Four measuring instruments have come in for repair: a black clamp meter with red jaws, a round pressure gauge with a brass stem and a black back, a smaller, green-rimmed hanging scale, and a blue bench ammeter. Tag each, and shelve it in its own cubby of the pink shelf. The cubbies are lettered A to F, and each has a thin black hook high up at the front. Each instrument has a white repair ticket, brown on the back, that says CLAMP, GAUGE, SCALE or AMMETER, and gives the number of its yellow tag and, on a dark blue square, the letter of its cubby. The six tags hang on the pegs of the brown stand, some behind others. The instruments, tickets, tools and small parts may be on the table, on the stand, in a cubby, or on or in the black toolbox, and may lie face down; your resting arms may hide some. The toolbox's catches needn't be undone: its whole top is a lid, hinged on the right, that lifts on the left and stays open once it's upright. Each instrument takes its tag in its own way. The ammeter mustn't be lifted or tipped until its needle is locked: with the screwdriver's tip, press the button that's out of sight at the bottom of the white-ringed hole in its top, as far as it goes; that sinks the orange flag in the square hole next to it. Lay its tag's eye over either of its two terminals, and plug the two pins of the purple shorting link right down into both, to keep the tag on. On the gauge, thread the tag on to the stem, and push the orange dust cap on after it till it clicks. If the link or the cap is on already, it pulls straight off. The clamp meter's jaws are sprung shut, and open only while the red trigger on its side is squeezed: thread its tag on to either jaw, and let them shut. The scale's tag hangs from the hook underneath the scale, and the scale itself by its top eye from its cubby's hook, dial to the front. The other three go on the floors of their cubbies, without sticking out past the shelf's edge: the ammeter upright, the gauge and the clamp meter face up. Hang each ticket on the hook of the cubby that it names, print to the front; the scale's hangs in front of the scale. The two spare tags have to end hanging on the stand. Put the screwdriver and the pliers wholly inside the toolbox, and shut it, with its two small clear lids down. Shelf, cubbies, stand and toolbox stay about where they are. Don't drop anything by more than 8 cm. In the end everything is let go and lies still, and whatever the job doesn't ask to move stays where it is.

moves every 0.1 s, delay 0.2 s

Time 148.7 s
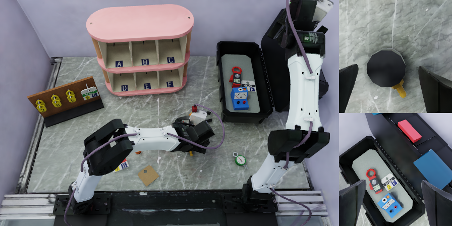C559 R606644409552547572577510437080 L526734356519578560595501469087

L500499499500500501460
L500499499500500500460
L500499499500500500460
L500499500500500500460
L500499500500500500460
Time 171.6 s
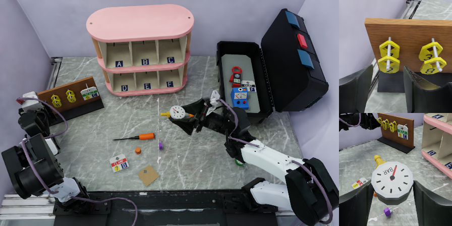C559 R508682359408493539539511592054 L375711381459519589591500542042

hold
hold
hold
L501501500499500500460
L500501500499500500460
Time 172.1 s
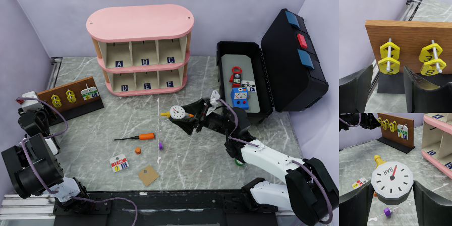C559 R508682359408493539539511592054 L375711381459519589591500542042

L500501500499500500471
L500502499499500500472
L500502499499500500472
L500503499499500500472
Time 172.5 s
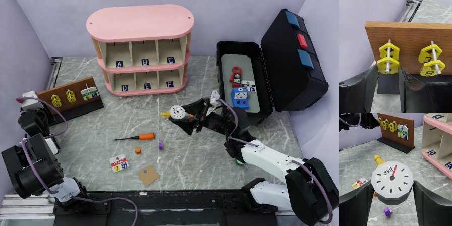C559 R508682359408493540539511592054 L375711381459519589591500542028

L500502499
L500502499
L500502499
L500502499
L500502499
L500502499
L500502499
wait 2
L501500498499500499490
L502499497498500499490
L502495496
L503492496
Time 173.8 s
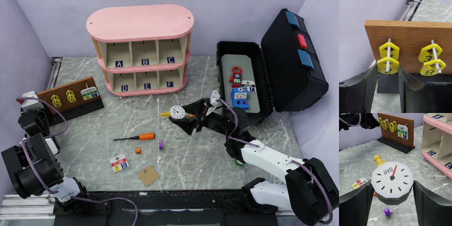C559 R508682359408493540539511592054 L376711381459520589591500542028

L502491496500500500490
L503491495
L503491494
L503492494
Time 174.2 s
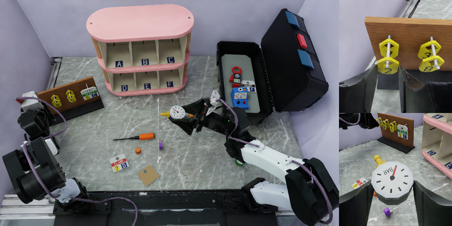C559 R508682359408493540539511592054 L376711380459522588591499542028

L505493493
L505496491
L505499491
L506501489
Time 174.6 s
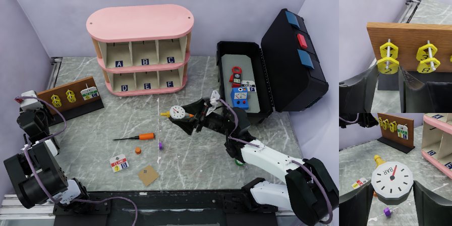C559 R508682359408493540539511592054 L377708379459520589591500542028

L506502488
L505503489
L504502488
L504501488501500500490
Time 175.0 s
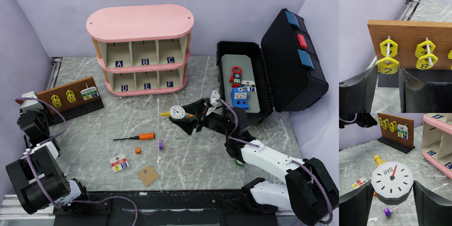C559 R508682359408493540539511592054 L378708377458520589591500542028

L504502489
L504501492
L503501495
L503502495
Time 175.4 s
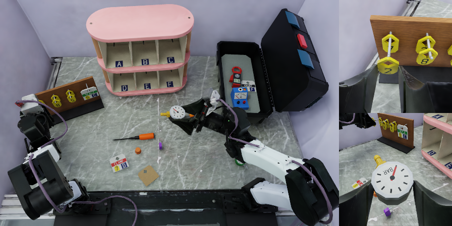C559 R508682359408493540539511592054 L378707375458519588590500543028

L503502495
L503501496
L502500497
L502499499
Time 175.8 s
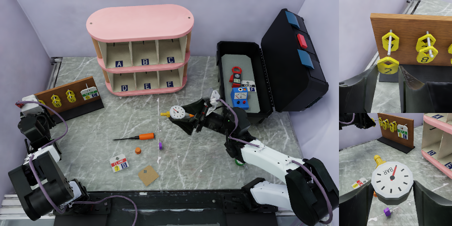C559 R508682359408493540539511592054 L379708374457520588590500544028

hold
hold
L500498501
L500498501
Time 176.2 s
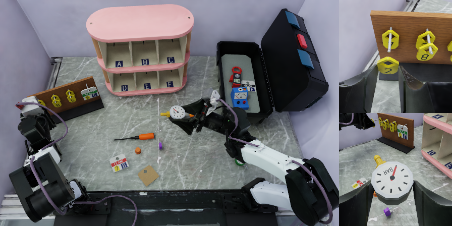C559 R508682359408493540539511592054 L379708374458520589590500543028

L499498501
L499498500
L499498500
L499498500
L499498501
L500498501
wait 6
L511498492499505504490
L522496484499510508490
L543496481500520513490
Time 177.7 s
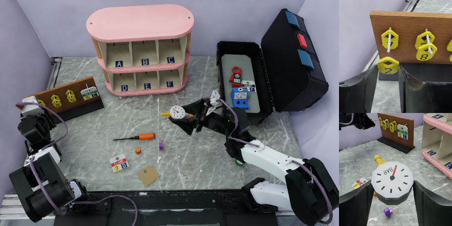C559 R508682359408493540539511592054 L379708374459519589591500542027

L557501483499527515490
L567507488498533516490
L573512491496536517490
L576510493497539518490
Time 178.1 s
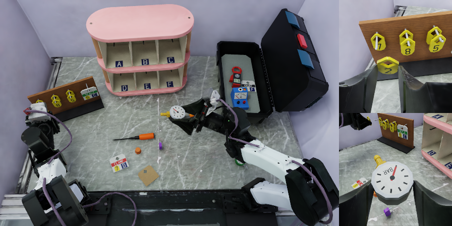C559 R508682359408493540539511592054 L391701368474506596596513526027

L577509492498539519490
L576508491498539520490
L576509490498539520490
L572508490498537520490
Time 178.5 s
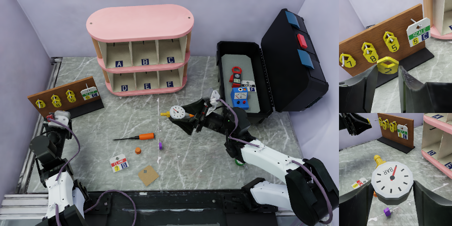C559 R508682359408493540539511592054 L415696366514497599592537488027

L569509491498535521490
L566506491499534521490
L565499492500534522490
L563495492502533523490
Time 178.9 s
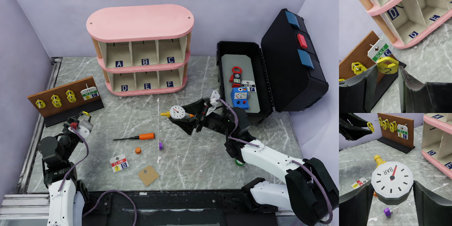C559 R508682359408493540539511592054 L434695363545499589575554463027

L563496492502533524490
L564500492501533524490
L563502491501534525490
L561502492502533526490
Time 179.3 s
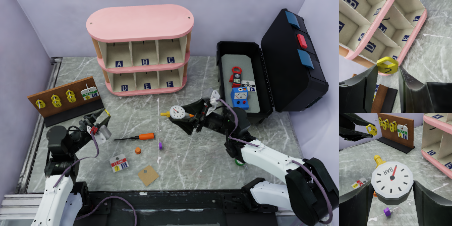C559 R508682359408493540539511592054 L454688361572506569545572447027

L558503492502531527490
L560498495502527523490
L561494497501523519490
L553496493499517513490
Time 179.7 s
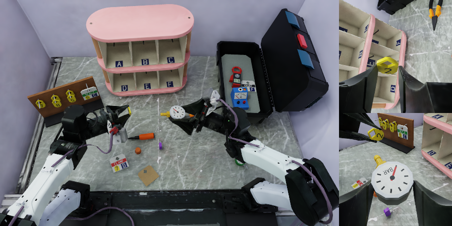C559 R508682359408493540539511592054 L475683361588521542508582443027

L543502489497512509490
L523511490496505507490
L509513495495501505490
L501511501495499505490
